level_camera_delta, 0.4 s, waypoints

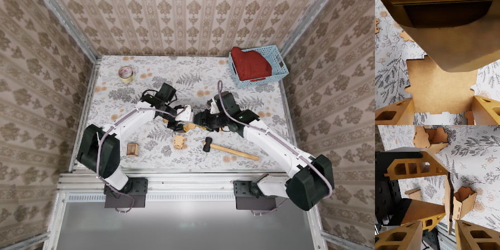R 47 686 247, -71 69 12, 68 72 -14, 28. L 5 728 261, 70 70 -15, -19 -2 -98, 52. Camera 850, 1 94 33, 100 -1 0

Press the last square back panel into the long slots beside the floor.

R499518506498502496499 L500500500500500500489
